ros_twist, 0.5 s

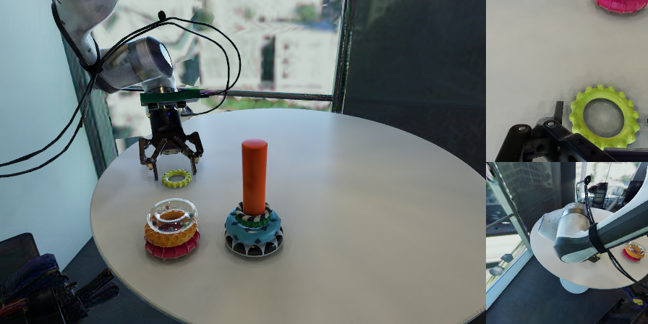R 501 185 13, -27 -72 -64, -94 33 3, 84. Camera 205 -433 414, 55 68 -48, 78 -63 0

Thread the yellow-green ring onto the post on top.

twist: {linear: {x: -0.003, y: 0.002, z: -0.003}, angular: {x: 0.01, y: 0.06, z: 0.02}}
gripper: {position: 0.080}
